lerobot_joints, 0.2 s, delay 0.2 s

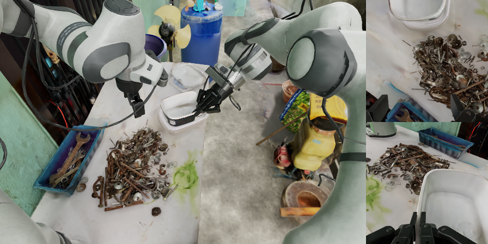R joints -1 42 11 -92 42 102 -142, 550 -33 116, -44 69 -57, 80 59 9, 7. L joints -29 -18 9 -147 20 135 21, 434 182 241, 19 13 -97, -81 -54 -23, 86. Camera -78 -21 739, 68 4 -74, 8 -100 1
{"right_j1.pos": -0.7, "right_j2.pos": 42.0, "right_j3.pos": 11.1, "right_j4.pos": -92.3, "right_j5.pos": 42.0, "right_j6.pos": 101.9, "right_j7.pos": -142.3, "right_grip.pos": 8, "left_j1.pos": -29.5, "left_j2.pos": -18.5, "left_j3.pos": 8.9, "left_j4.pos": -147.4, "left_j5.pos": 20.4, "left_j6.pos": 134.9, "left_j7.pos": 20.6, "left_grip.pos": 98}

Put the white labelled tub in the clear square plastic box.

{"right_j1.pos": -0.5, "right_j2.pos": 43.8, "right_j3.pos": 11.1, "right_j4.pos": -91.0, "right_j5.pos": 41.5, "right_j6.pos": 102.1, "right_j7.pos": -142.4, "right_grip.pos": 0, "left_j1.pos": -29.5, "left_j2.pos": -18.5, "left_j3.pos": 8.9, "left_j4.pos": -147.4, "left_j5.pos": 20.4, "left_j6.pos": 134.9, "left_j7.pos": 20.6, "left_grip.pos": 98}
